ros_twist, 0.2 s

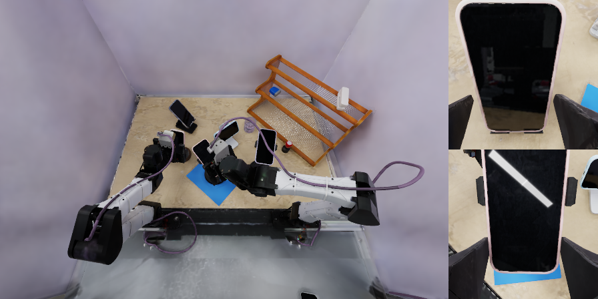R 176 44 210, 65 59 -48, 67 -74 0, 75. L 312 238 103, 89 -24 -38, -25 -97 4, 88. Camera -108 12 855, 48 0 -88, 0 -100 1

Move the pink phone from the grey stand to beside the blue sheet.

right_twist: {linear: {x: 0.011, y: -0.004, z: 0.001}, angular: {x: 0.00, y: -0.01, z: 0.25}}
right_gripper: {position: 0.034}
left_twist: {linear: {x: 0.000, y: 0.000, z: 0.000}, angular: {x: 0.00, y: 0.00, z: 0.00}}
left_gripper: {position: 0.089}
